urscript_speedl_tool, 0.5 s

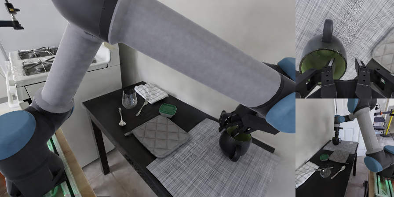R 317 394 405, -16 96 24, -96 -21 19, 40. Camera 509, 1 53 85, 100 -2 0

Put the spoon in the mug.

speedl(in_tool([-0.024, 0.186, 0.005, -0.01, -0.07, 0.91]), a=5)
rq_move(149)
